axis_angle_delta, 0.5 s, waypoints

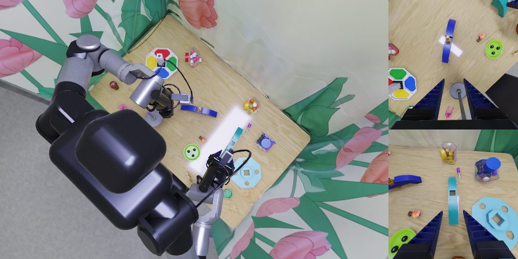R 284 -244 63, 69 13 -71, 18 -98 0, 53. L 266 75 141, 15 -22 -96, -74 -67 4, 50. Camera 157 -153 1235, 9 8 -99, 68 -73 0

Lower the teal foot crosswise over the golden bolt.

right position: 0.6 0.1 -0.6; rotation: -0.38 -0.90 0.22 0.2; gripper: 5.4
left position: -8.7 5.8 6.2; rotation: 0.57 0.49 0.65 20.0; gripper: 5.2
